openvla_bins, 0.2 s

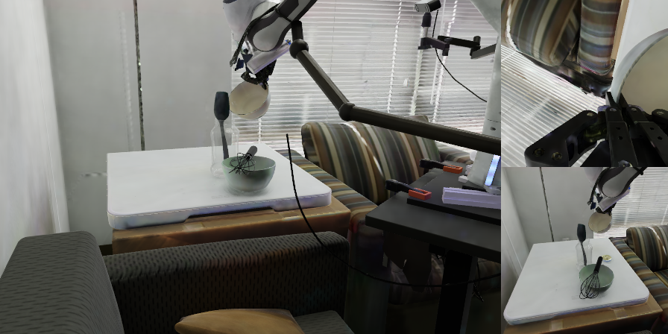R 47 -273 1469, 28 58 77, -81 57 -14, 4. Camera 405, 1 -96 -28

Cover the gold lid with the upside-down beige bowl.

122 125 124 147 112 93 0
